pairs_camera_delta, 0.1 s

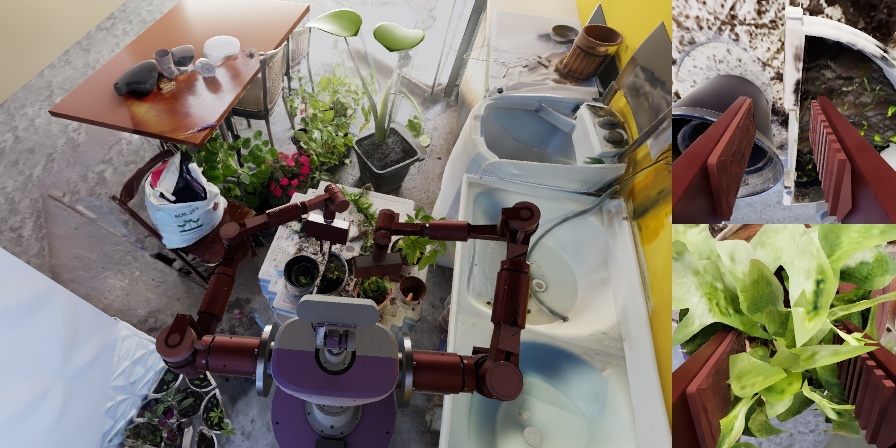R 140 206 1302, 0 55 83, 99 -10 6, 40. L -41 107 1414, -9 75 66, 96 23 -14, 26. Camera 1383, 1 -55 -84

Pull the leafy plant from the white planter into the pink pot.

R: position x=+0 y=+3 z=+5 rotation rx=+0.1 ry=+0.2 rz=+0.2 grip=-5 | L: position x=+0 y=-5 z=-8 rotation rx=-0.2 ry=+0.4 rz=+0.2 grip=-1
